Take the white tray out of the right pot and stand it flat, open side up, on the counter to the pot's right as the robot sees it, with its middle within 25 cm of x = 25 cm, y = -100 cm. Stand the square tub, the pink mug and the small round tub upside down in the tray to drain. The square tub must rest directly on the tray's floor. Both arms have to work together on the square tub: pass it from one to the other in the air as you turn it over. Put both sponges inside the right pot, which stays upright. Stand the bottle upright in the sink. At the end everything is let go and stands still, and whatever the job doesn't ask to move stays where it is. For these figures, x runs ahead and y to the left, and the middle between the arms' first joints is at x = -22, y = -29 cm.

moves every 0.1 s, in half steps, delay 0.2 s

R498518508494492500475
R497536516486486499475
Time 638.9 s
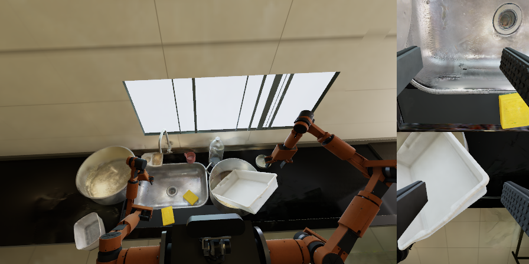C549 R593714369499600502600501503072e657650332 L399789377501600503600498506073e396762324

R493560526476476497482
R490578534470468496500
R488594541464462494500
R485598547462458494500
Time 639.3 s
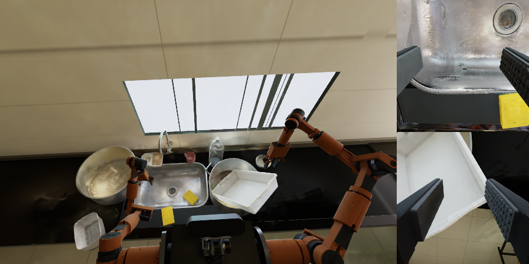C549 R590725375501599488597502523045e648656342 L399789377501600503600498506073e396762324

R486594539464460494500
R486584537468466494500
R491566526476474495500
R491548518482482495500
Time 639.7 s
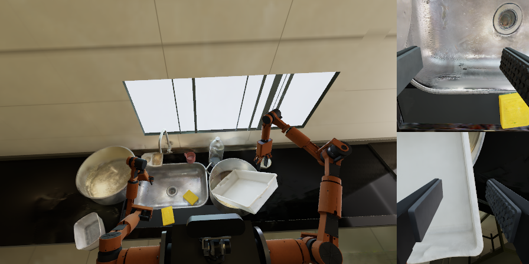C549 R587744386513593465585508552046e630667357 L399789377501600503600498506073e396762324

R500524508490492497500
R502506500
R504502498
R504500498
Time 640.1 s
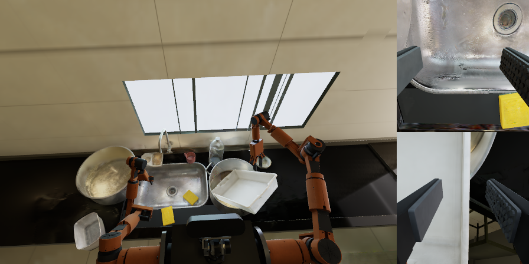C549 R585750388518590460580511560046e618673362 L399789377501600503600498506073e396762324

R506500496
R506502496
hold
hold
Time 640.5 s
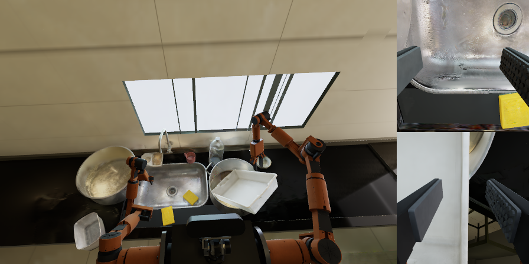C549 R586750388518590460580511559046e619674362 L399789377501600503600498506073e396762324

hold
R502512494
R505522490
R509536484
R511548479
R511548477
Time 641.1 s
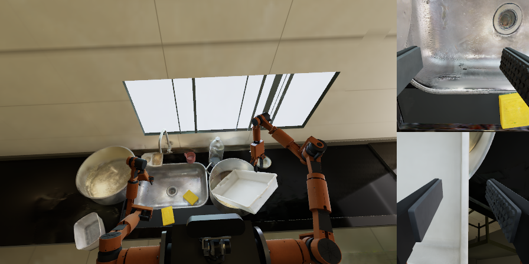C549 R587754386518590460580510559046e622675362 L399789377501600503600498506073e396762324

R509542478
R507530486
R504520492
R502510496
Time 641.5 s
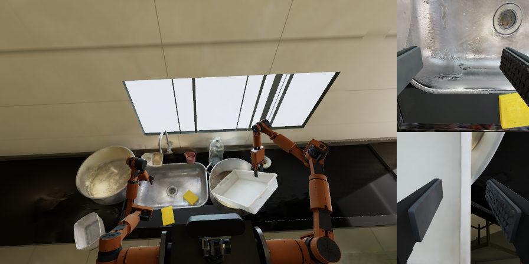C549 R589763382518590459580511559046e626679361 L399789377501600503600498506073e396762324

hold
hold
hold
R502500500500502500460
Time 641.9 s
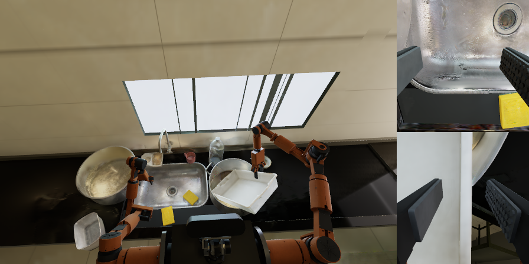C549 R589764381518590459580511559046e627680361 L399789377501600503600498506073e396762324

R502500500500502500460
R500500500500500500465
R500500500500500500484
R500500500500500500491
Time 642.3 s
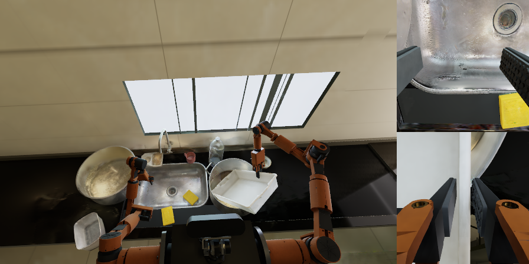C549 R589764381517590459581511558010e627680361 L399789377501600503600498506073e396762324

R500500500500500500491
R500500500500500498491
hold
hold
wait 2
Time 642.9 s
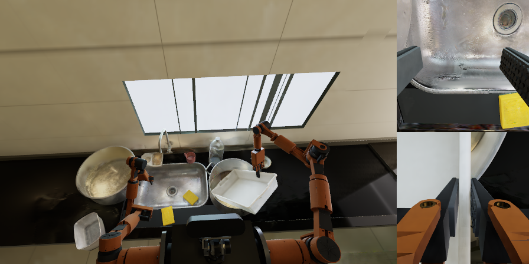C549 R589764382517590460581511558010e627679361 L399789377501600503600498506073e396762324

R502490498
R504478496
R506462492
R509452490
R509442490
R511436489500500502491
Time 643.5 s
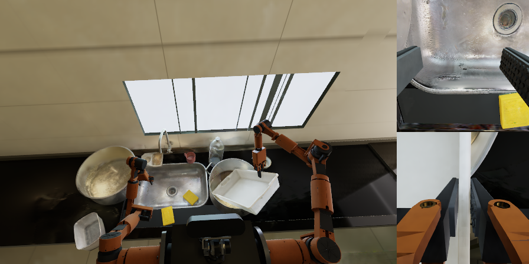C549 R591758380519589459581509558010e629676359 L399789377501600503600498506073e396762324

R521428485502498506491
R529422482503498510491
R543412476507498514491
R552406471509498519491
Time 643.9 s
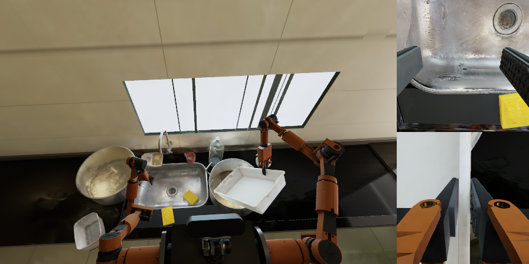C549 R595743377515591461581511558010e637669354 L399789377501600503600498506073e396762324

R562406471511500521491
R565412476511500519491
R575438490511504517491 L506480494490496501500
R582466503513510515491 L513460491482492501500
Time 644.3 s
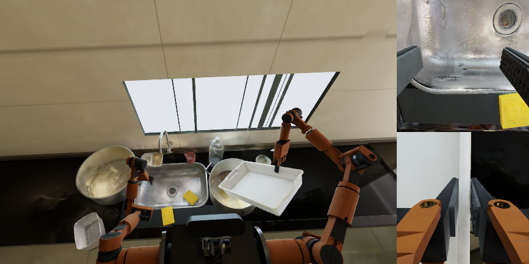C549 R608724371503595467578518559010e653661341 L399789377501600503600498506073e397760326

R595498519515518511491 L519432487472486500500
R602520532515520511491 L521416479462482502500
R604532536514522509491 L501410480462480504500
R608538540516524509491 L481410479464478506500
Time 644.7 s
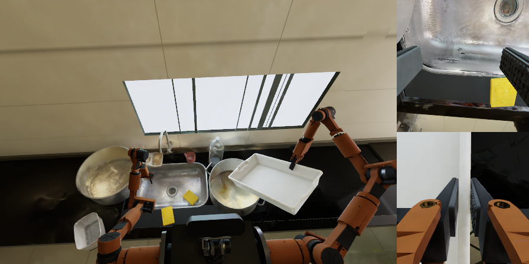C549 R628722375491597478583519553010e667662328 L402776374501598482599503517073e400750335

R608540540516524509491 L447424481474476507500
R606538540516522507491 L421438484481476509500
R606540538514522507491 L397446482485476511500
R608542538514524509491 L389450484489476509500
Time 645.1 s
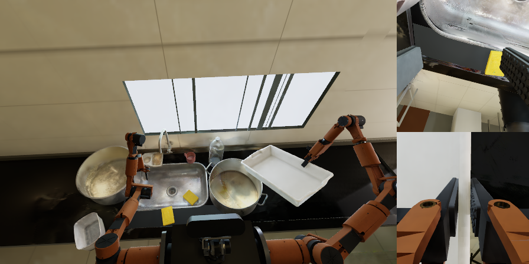C549 R651730383483598492589519541010e676668318 L392760370501592461593513533073e393735344

R601550530516522507491 L389458476495474510500
R593558519516520505491 L396466468499476510500
R586572503514518505491 L394476456507480510500
R581582490512518503491 L399486446517482511500
